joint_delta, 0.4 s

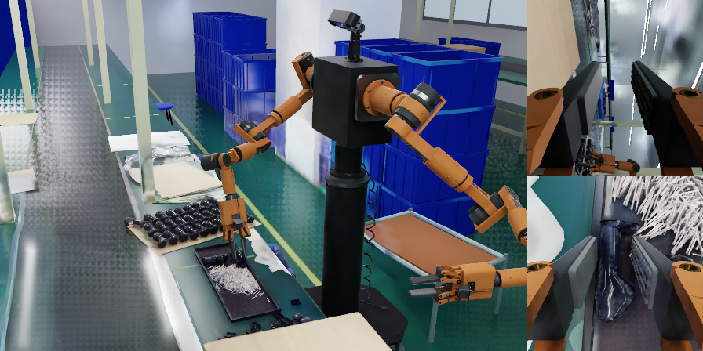R joints 154 -108 -132 -33 47 83 -59, 465 112 32, -4 34 -94, 99 11 0, 29. L joints -43 -65 27 -78 -146 74 12, 217 749 220, 98 -18 0, 1 0 100, 26. Camera 940 1679 915, -32 -88 -34, -94 34 0

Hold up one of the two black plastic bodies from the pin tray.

R499499500504500497497501 L500501501503501501499502
